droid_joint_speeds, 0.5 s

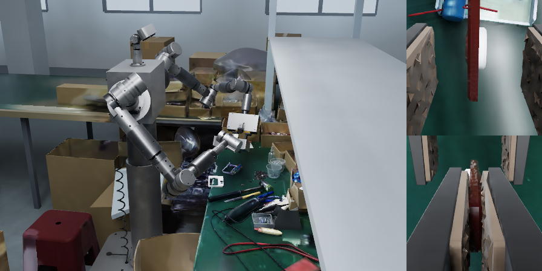R joints 132 -88 -124 -89 62 45 -23, 393 95 92, 22 84 -50, 97 -25 1, 3. L joints 48 78 -56 -98 -71 81 41, 401 137 84, -11 -49 -87, -97 24 -1, 32. Camera 427 -1773 837, -10 93 -34, 99 11 0

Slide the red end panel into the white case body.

[0.00, 0.00, 0.01, 0.00, 0.00, 0.00, 0.02, 1.00, 0.00, 0.00, 0.00, 0.01, 0.00, 0.00, 0.02, 0.81]
